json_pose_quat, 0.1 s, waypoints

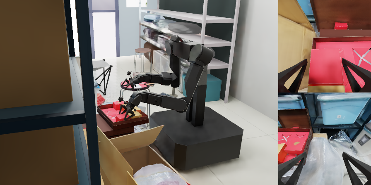R 388 -337 111, 92 1 -39, 0 -100 -2, 99. L 538 121 62, 67 12 -74, 8 -99 -9, 99. Camera 989 1685 829, -32 -88 -34, -94 34 0
{"right": {"position": [0.388, -0.337, 0.111], "rotation": [0.008, -0.834, 0.003, -0.552], "gripper": 0.099}, "left": {"position": [0.538, 0.121, 0.062], "rotation": [0.056, -0.932, -0.022, -0.359], "gripper": 0.099}}

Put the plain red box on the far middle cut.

{"right": {"rotation": [0.008, -0.835, 0.004, -0.550]}, "left": {"position": [0.537, 0.120, 0.060], "rotation": [0.050, -0.933, -0.024, -0.356]}}
